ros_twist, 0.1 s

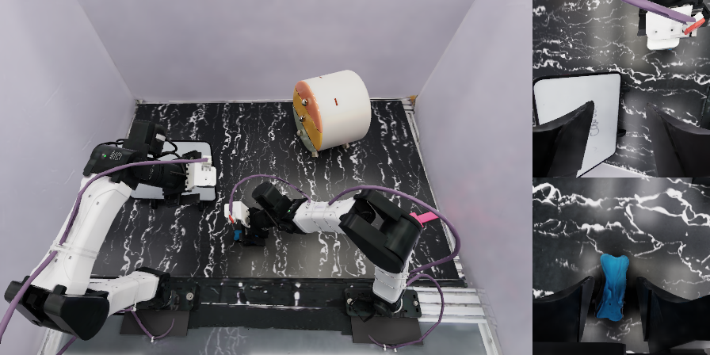R 184 85 19, -11 78 -62, 99 14 -1, 53. L 236 199 229, 24 -57 -79, -97 -5 -26, 67. Camera -101 -6 865, 50 3 -87, 3 -100 -2

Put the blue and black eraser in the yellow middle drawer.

right_twist: {linear: {x: 0.000, y: 0.000, z: 0.000}, angular: {x: 0.00, y: 0.00, z: 0.00}}
right_gripper: {position: 0.050}
left_twist: {linear: {x: 0.000, y: 0.000, z: 0.000}, angular: {x: 0.00, y: 0.00, z: 0.00}}
left_gripper: {position: 0.068}
